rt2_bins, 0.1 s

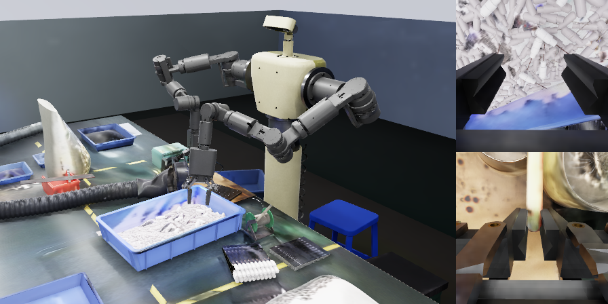R 264 -326 48, 3 -5 -100, -14 -99 5, 12. L 471 73 115, 20 10 -98, -88 47 -13, 55. Camera 1243 1419 878, -52 -78 -34, -83 56 0

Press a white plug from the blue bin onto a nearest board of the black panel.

0 128 128 128 128 128 128 247 128 130 120 136 129 102 92
